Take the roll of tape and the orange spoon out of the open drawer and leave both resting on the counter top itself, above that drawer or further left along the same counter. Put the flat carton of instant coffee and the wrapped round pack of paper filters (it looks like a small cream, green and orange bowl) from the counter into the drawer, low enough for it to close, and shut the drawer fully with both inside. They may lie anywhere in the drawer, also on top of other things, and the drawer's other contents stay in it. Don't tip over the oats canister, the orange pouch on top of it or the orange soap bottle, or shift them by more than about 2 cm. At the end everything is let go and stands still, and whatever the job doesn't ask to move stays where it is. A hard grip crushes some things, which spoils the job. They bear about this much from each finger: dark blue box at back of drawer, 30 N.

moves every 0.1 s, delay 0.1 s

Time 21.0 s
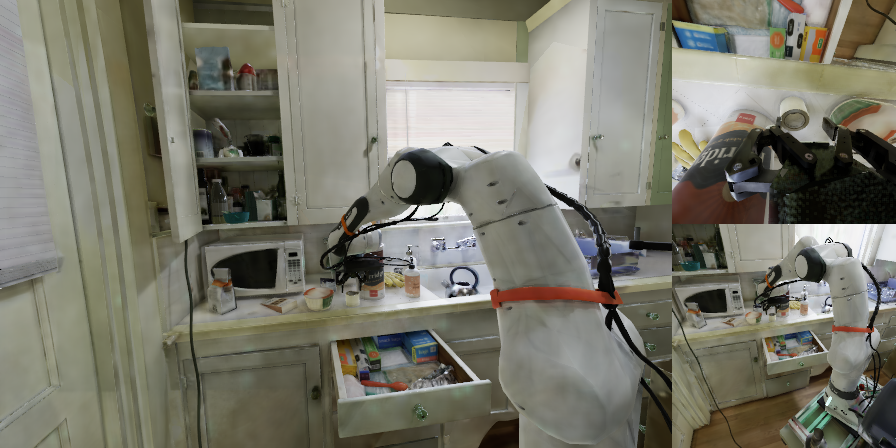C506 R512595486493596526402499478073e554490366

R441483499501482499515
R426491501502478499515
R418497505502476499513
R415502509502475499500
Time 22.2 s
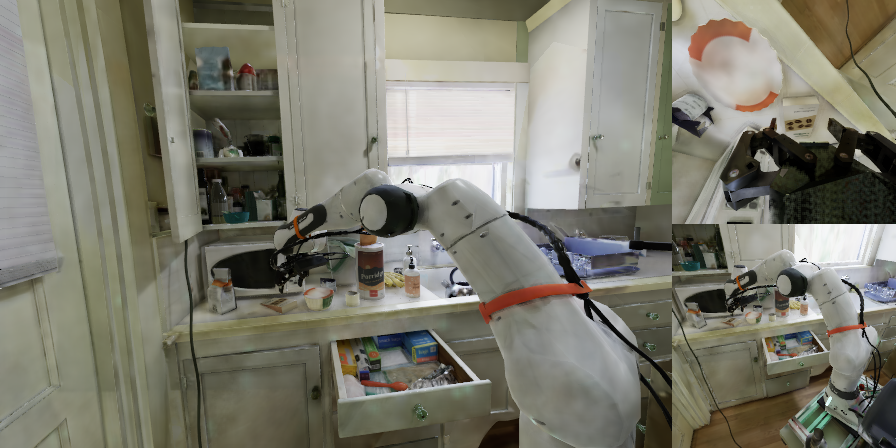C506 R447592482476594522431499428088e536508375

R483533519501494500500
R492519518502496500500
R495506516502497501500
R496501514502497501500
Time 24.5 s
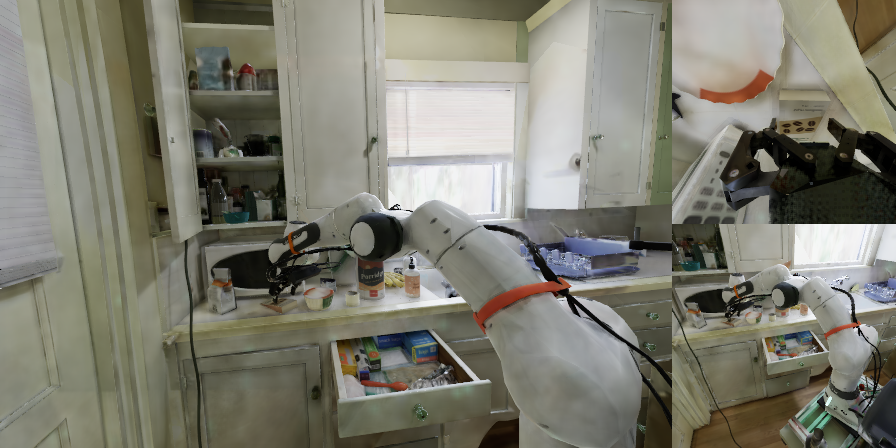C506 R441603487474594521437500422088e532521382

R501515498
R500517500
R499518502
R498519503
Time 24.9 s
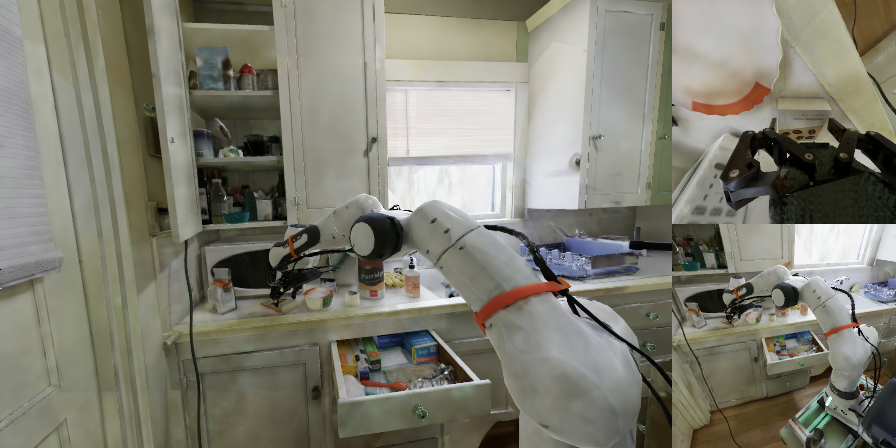C506 R442607485475595520437500423088e532521382

R497515503
R497509504
R497504504
R497501504
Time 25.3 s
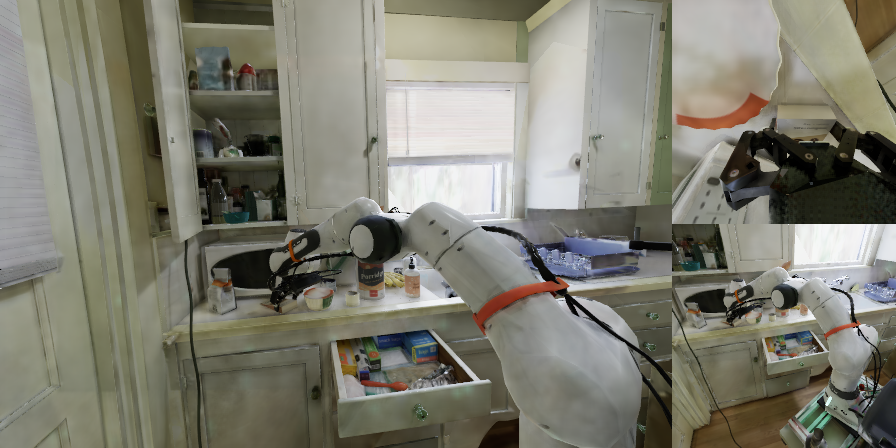C506 R442611485475595520437500423088e531522382

R497501504
R497501504
R497502503
R498502502
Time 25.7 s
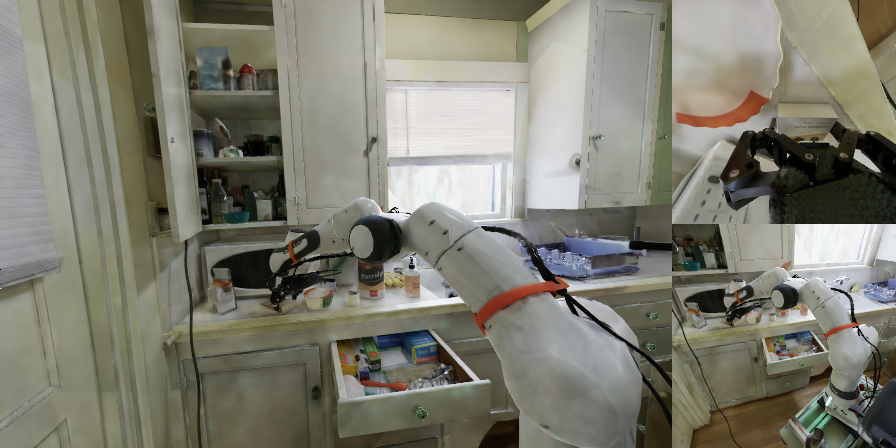C506 R442611486474594521437500423088e531522382

R499502501
hold
hold
hold
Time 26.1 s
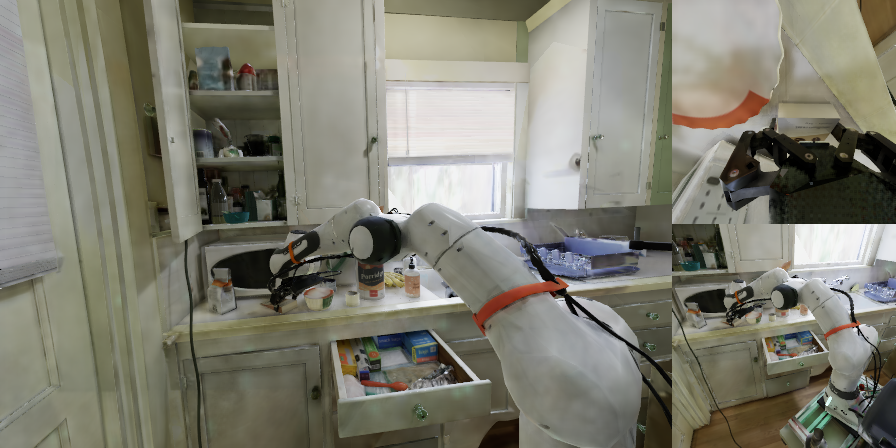C506 R441611486474594522436500423088e531523382

hold
R500499499500501500460
R500499499500501500460
R500499500500501500460
R501500500500501499460
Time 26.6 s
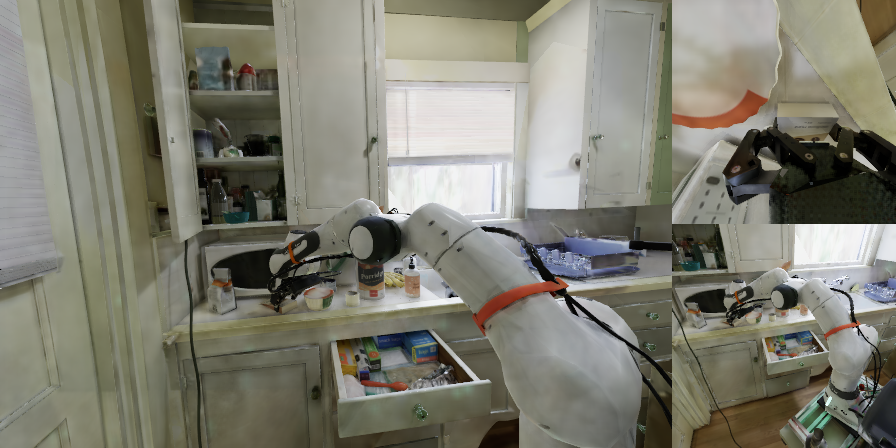C506 R441611486473594522436500423079e531523382

R502494495500500499460
R502488490500500499460
R503480490
R504472492
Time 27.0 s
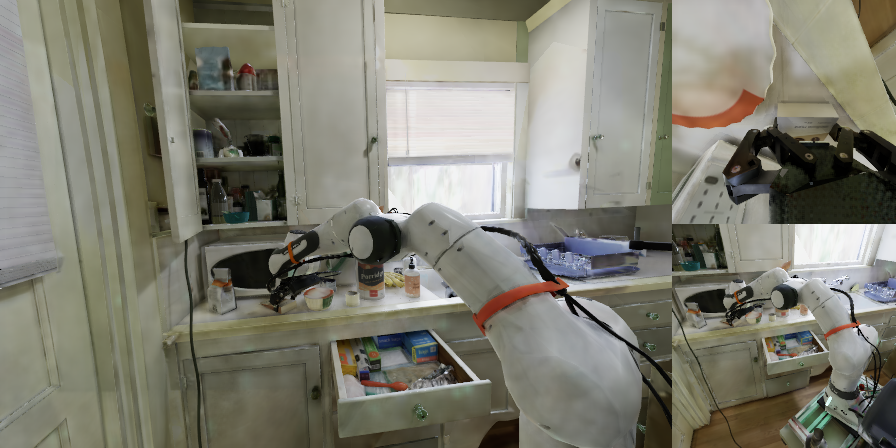C506 R440611485473594522436500423079e531522382

R506476494
R508483495
R509492495
R508497495
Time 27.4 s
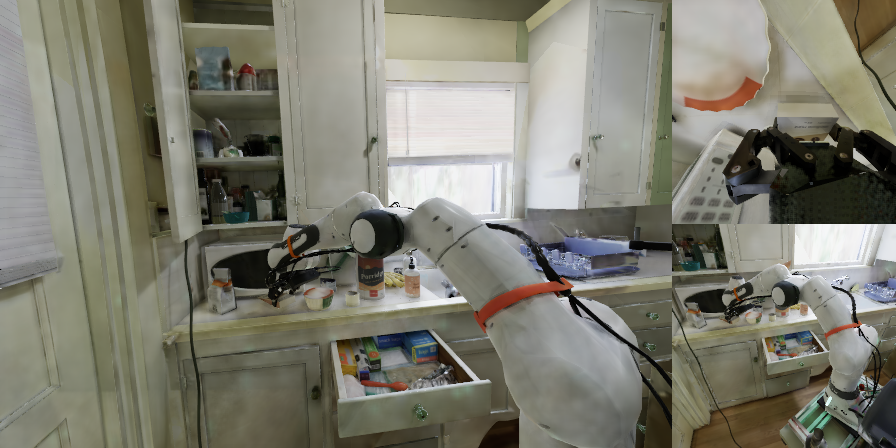C506 R440605485472593523436500423079e532519380

R508498495
R506497496
R504496497
R502497498
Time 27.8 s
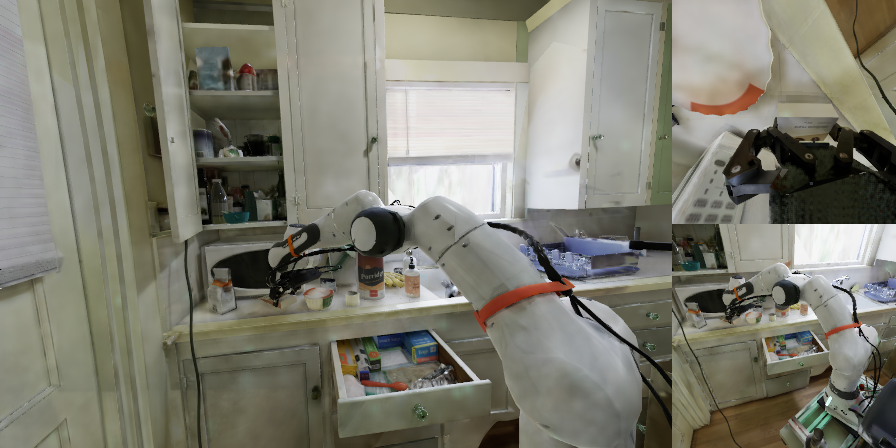C506 R441605484474594522436500423079e532518380

hold
hold
hold
hold
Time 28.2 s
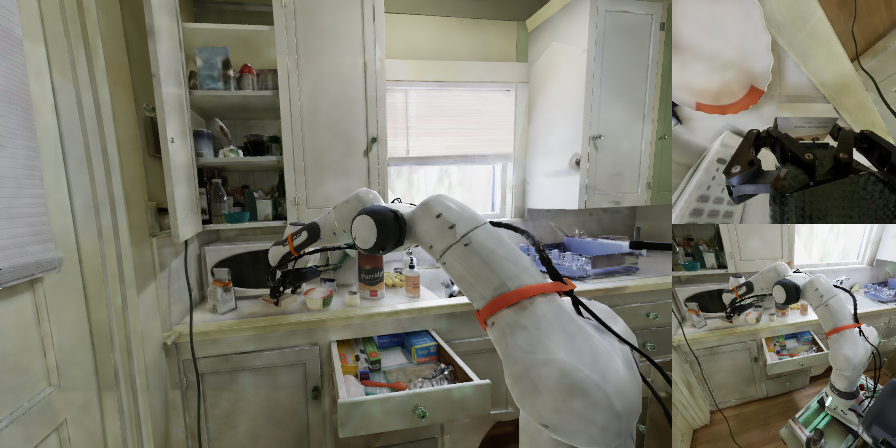C506 R442604483474594522436500423079e532516379

hold
R499500502
R499500502
R499500502
R498500502
R498500501
R503492493
R507485485499501501490
R518483463
R529483443498502502490
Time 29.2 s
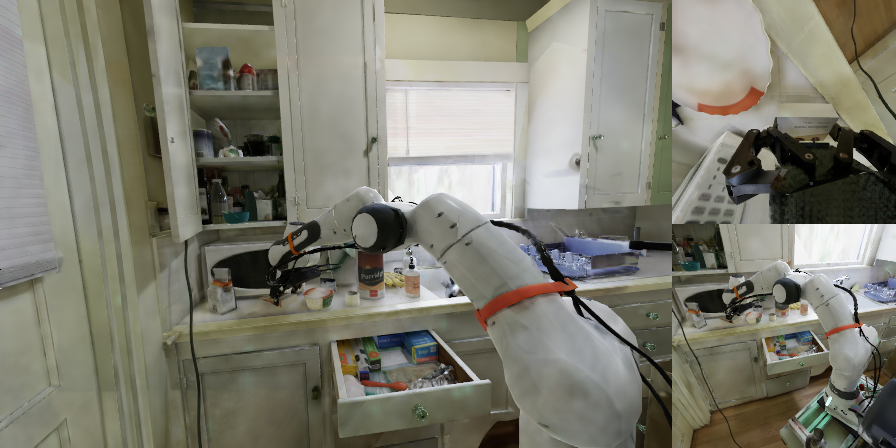C506 R442603482475594522436500423079e533514378

R538488424498502503490
R545492411497502503490
R549497404497502503490
R552499401497503503490
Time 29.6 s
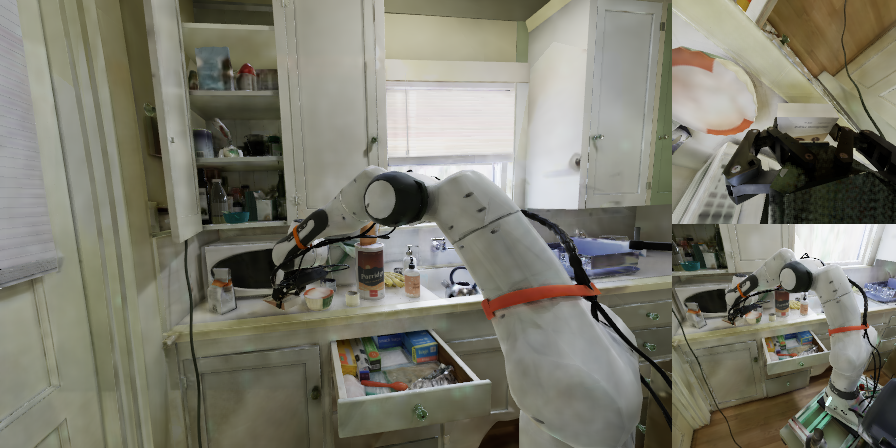C506 R450600466474594521434499425079e540499369

R557503405497504504490
R561505409498506504490
R568509420499509504490
R573511429499511503490
